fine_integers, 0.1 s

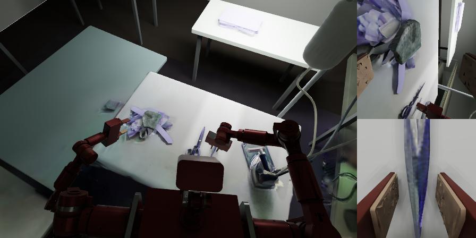R 453 -169 14, 0 0 -100, -39 -92 0, 30. L 482 362 169, 70 -49 -52, 42 -30 85, 74. Camera -9 51 1142, 50 2 -87, 7 -100 2
45334,-16909,1427,-30750,6287,39,3046,48211,36207,16896,19311,10006,5710,7400

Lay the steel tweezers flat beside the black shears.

44910,-17709,4865,-30756,6300,24,3044,48254,35935,16769,19357,10077,5492,7385
